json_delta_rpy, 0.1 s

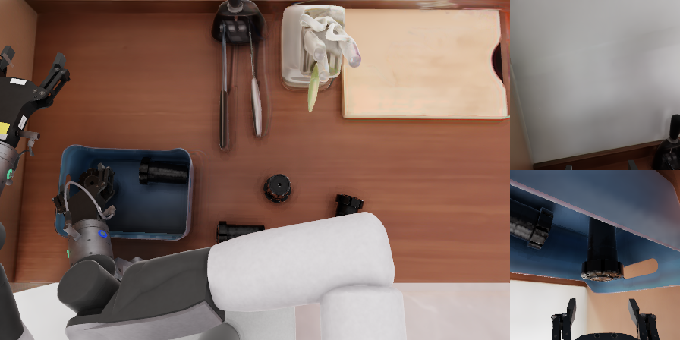R 414 186 136, 67 38 -64, -50 87 0, 66. L 571 207 288, 96 -16 -23, -17 -99 0, 70. Camera 320 -111 849, 16 0 -99, 0 -100 0

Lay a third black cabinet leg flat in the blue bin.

{"right": {"position": {"x": 0.3, "y": -0.7, "z": -0.1}}}
